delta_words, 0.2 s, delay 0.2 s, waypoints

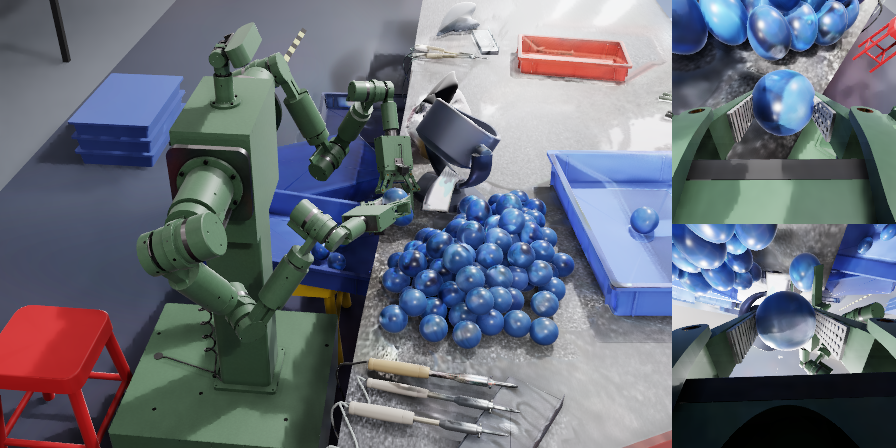R 148 979 1533, 43 27 86, -89 27 37, 58. L 175 1094 1644, 10 77 -62, -88 -23 -42, 57. Camera 1141, 0 56 83, 100 0 0

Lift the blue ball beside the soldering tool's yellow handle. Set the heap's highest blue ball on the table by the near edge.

R away 11 tipaway 1 close 8 L left 1 down 6 away 1 cw 1 close 7
